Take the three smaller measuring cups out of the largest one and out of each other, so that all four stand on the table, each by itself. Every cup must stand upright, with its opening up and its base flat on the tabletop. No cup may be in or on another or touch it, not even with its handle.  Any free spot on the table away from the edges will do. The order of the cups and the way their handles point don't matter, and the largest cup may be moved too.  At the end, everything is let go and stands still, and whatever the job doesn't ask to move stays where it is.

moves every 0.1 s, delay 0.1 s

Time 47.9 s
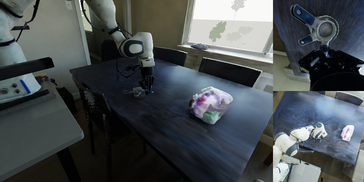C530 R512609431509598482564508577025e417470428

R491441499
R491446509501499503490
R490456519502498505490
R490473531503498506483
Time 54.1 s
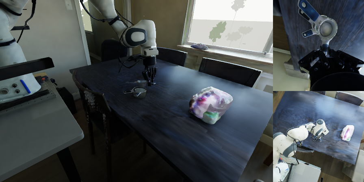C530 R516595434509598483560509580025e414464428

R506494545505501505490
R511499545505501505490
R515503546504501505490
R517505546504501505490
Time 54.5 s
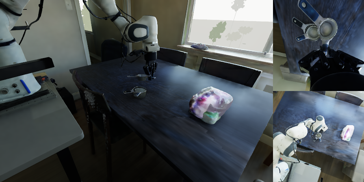C530 R518592448506599489559505580025e415466430

R515519538504501505490
R512531530504501505490
R509538522504501504490
R506530514503500504490
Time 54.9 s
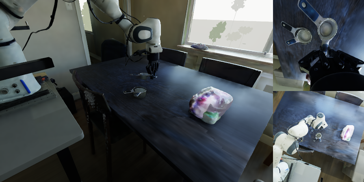C530 R521597458504600493559503581025e418475432

R504526508503500504490
R503521505503500503490
R502518504503501503490
R501516504503501503490
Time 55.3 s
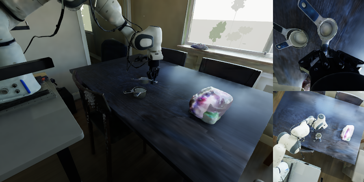C530 R522607460502600496559502581025e421483432

R501513505502500502490
R500511505
R500509505502500502490
R500508505
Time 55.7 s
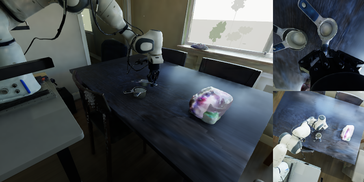C530 R522611460501600497559502581025e422487431

R501508505
R501508504
R500506504
R500503505
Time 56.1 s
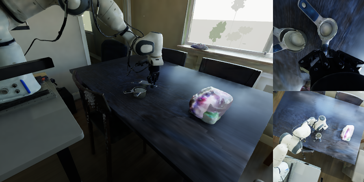C530 R522614460500600498559502581025e423489431

R500500505
R500499505
R500498504
R500498504
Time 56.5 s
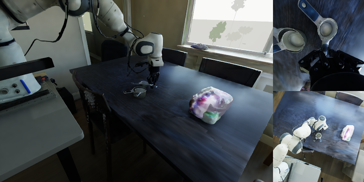C530 R523615460500600498559501581025e423490431

R499499503
R498499502
R498500501
R498500500
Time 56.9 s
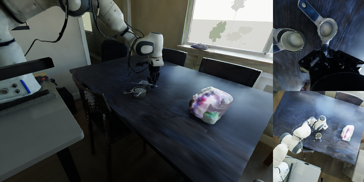C530 R523614461500600499559500581025e423491431

R498500500
hold
hold
hold
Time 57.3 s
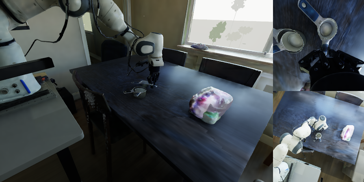C530 R523614461499600499559501581025e423491431

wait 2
R500502499
R500503499
R500503499
R501502499
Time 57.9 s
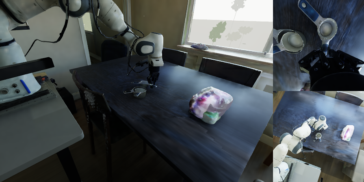C530 R522615461499600499559501581025e423491431

R501501499500500500526
R501501499501500500526
R501500499500500500526
R500501499500500500518
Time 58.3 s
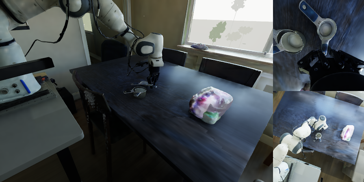C530 R522615461499600499559501581036e423491431

R495497497500500500509
R490493496
R490483496500497500500
R489473496500493500500
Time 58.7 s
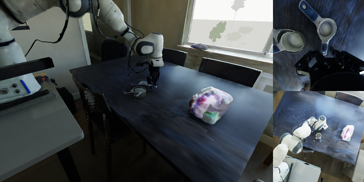C530 R522615461499600499559501581050e423491431

R491462497501487501500
R491455497501481502500
R482465499500478503500
R473477501500476503500
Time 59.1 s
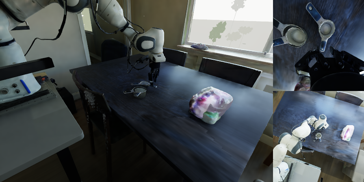C530 R523607462499600500548500588050e422486431

R461489503500475503500
R452496505500474503500
R449497507501474502500
R449496508501474501500
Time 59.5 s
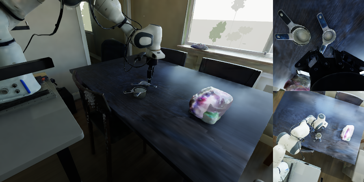C530 R516604464495600500525501597050e420479430

R461493504501481500500
R464492503501482499500
R467491502501483499500
R468492503501483499500
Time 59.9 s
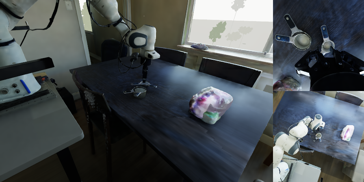C530 R506605467493600499505501600050e418474430

R474492502501488498500
R477493501501489498500
R480493501500490498500
R481493501500490498500
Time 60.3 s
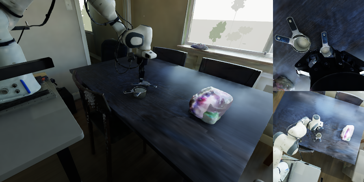C530 R500605468491600499493500600050e417470430

R482493501501491498500
R483493501501492497500
R484493501501492497500
R484493501501492497500
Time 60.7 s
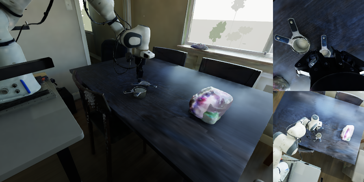C530 R496605469491600498486500599050e416468430

R486492501501493498500
R489492500500495498500
R491492500500497497500
R493492499500498497500
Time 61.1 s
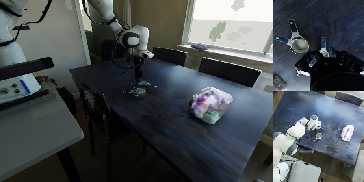C530 R494605469491600498482500598050e415467430

R493492499501498497500
R494493499501498497500
R494493499501498497500
R492494499
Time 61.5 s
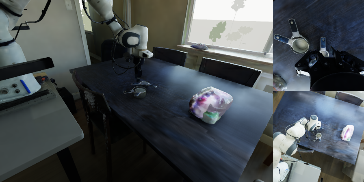C530 R495605470492600498481500598050e415466430

R492497498
R493500498
R496502498
R499503499
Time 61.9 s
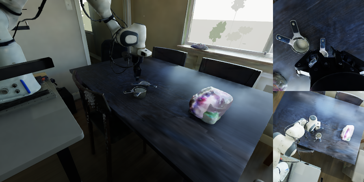C530 R493603469493600499479500598050e414464429

R501502500
R502501501
R502501501
R502501501
R502501501
R502501501
R502501501
R502501501
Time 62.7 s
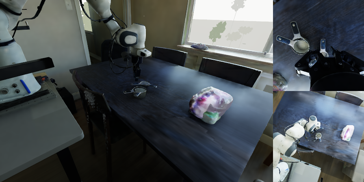C530 R492603469493600499479500598050e414463429

R502501501
R502501501
R502501501
R502501501
R501502501
R501502501
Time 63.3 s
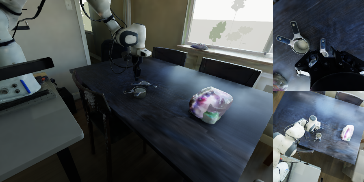C530 R492603469494600499480500598050e414463429

R500502501
R500502501
hold
hold
hold
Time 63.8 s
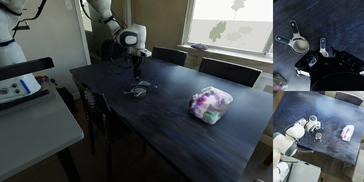C530 R493603469493600499480500598050e414464429

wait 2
R499514499499498500500
R498528498499496500500
R498536498499496500500
R500539499500497500500
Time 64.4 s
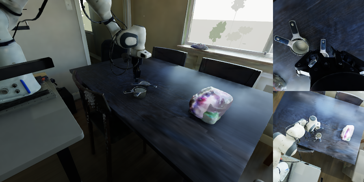C530 R492607469493600498478500598050e415466429

R503528500
R505516500
R506505500501498498500
R506500499501498498500
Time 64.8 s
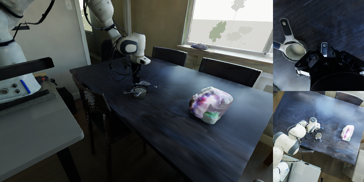C530 R491615469491600498478500598050e417471430

R505498499500498498500
R503499498500497498500
R502499498500497499460
R501500498500498499460
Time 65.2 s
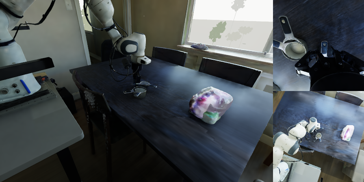C530 R492615469493600498477500597048e418472430

R499500499500499500460
R499500499500499500462
R493496498500500500472
R489492496500500500475
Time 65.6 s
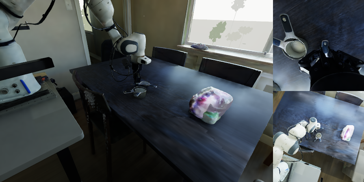C530 R492615469494600498476501597025e417472430

R488482495500500500475
R488472495500500501475
R491464496
R493460497
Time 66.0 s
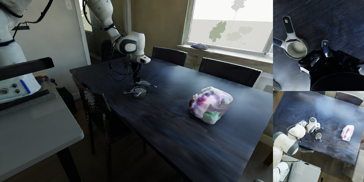C530 R492613469495600498475501597025e416469430

R480465496500496501490
R467471495500491501490
R452481494500488501490
R444487494501487500490
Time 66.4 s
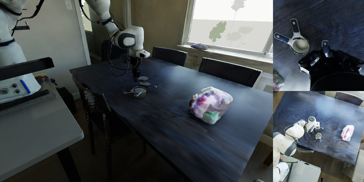C530 R490605468496600498470501595025e413463429

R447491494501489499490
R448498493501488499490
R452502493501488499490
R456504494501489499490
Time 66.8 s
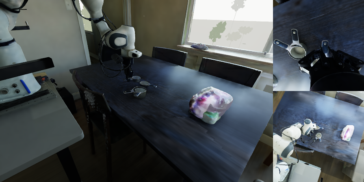C530 R477605468497600498459500591025e409456429

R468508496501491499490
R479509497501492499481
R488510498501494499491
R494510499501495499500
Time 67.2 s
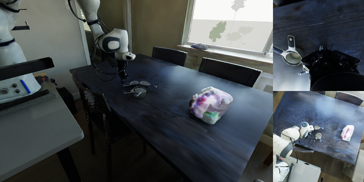C530 R468609467498600499450500587002e408455429

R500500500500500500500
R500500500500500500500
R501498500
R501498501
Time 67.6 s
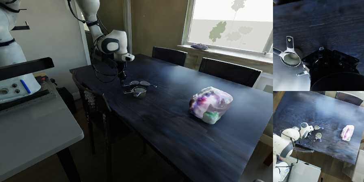C530 R467611466498600499449500586000e408455429

R501498501
R506489502500502500540
R511481504501504499540
R516481505501505499540
R516483505500505500539
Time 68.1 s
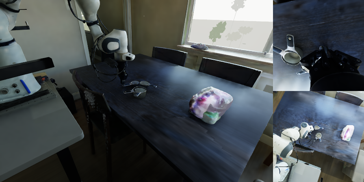C530 R469609467500600499449500586016e408455429

R514488504500505501530
R511492503500505502521
R509495502499505502513
R508496502499505503500
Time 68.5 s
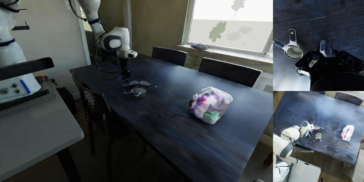C530 R474606469502600500450501587048e407455429

R508498502499505503500
R508499503500505503500
R506500503500505503500
R503502502500505503500
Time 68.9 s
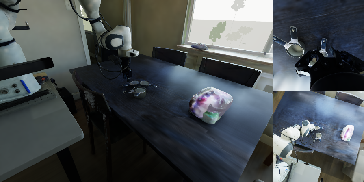C530 R477605469502600500451501587050e407455429

R501502501499504503500
R500502501499504503500
R500501501499504503500
R500501501499504503500
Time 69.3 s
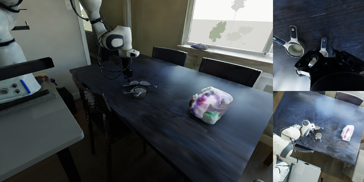C530 R477605469502600500451501587050e408455429

R500500501500504502500
R500500502500503502500
R499501502
R499500502
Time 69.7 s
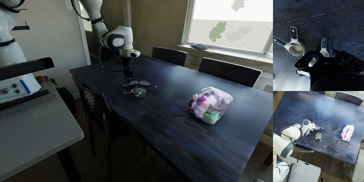C530 R477605469500600499454501589050e408456429

hold
hold
hold
hold
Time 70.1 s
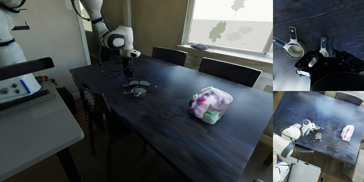C530 R477605470499600500455500589050e409456429

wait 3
R498512500
R497525499500499499500
R498533500
R501537501
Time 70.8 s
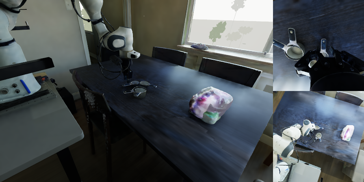C530 R476608469498600499455500589050e409458429

R505527502
R508517502500499497500
R509507501500498497500
R509502501500498496500
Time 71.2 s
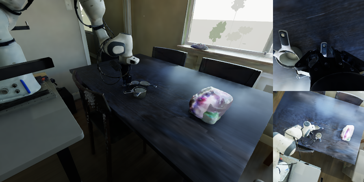C530 R474616469497600500455499589050e412462430

R508500500500498496500
R506500500500498497500
R505501499500498497460
R503501500500498498460
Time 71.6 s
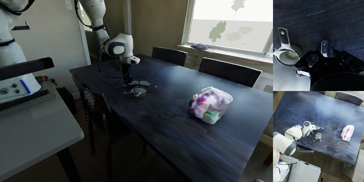C530 R476616469498600500455499589049e413463430

R501502500500499499460
R500502499500499499462
R495497497500499500471
R490492495500500500475
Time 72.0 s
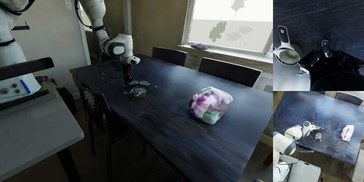C530 R477616470500600500454500589025e413463431

R490492495500500500475
R490492495500500500476
R486487490499496501490
R482482485499492501490
